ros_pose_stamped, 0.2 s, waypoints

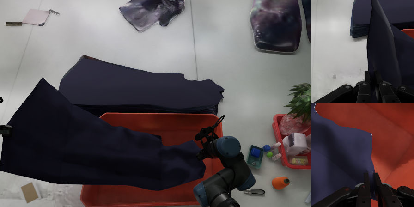R 488 -158 166, 22 12 -97, 60 -80 4, 9. L 389 526 597, 43 5 -90, 1 -100 -6, 9. Camera 146 52 1277, 47 3 -88, 6 -100 0
right_pose: {position: {x: 0.4884, y: -0.1579, z: 0.1658}, orientation: {x: -0.940, y: -0.315, z: -0.126, w: 0.022}}
right_gripper: {position: 0.0089}
left_pose: {position: {x: 0.3895, y: 0.5259, z: 0.5970}, orientation: {x: -0.975, y: 0.002, z: -0.219, w: 0.028}}
left_gripper: {position: 0.0091}

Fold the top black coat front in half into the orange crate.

right_pose: {position: {x: 0.4869, y: -0.1548, z: 0.1484}, orientation: {x: -0.939, y: -0.317, z: -0.129, w: 0.021}}
right_gripper: {position: 0.0004}
left_pose: {position: {x: 0.3879, y: 0.5191, z: 0.5937}, orientation: {x: -0.975, y: 0.008, z: -0.219, w: 0.032}}
left_gripper: {position: 0.0001}
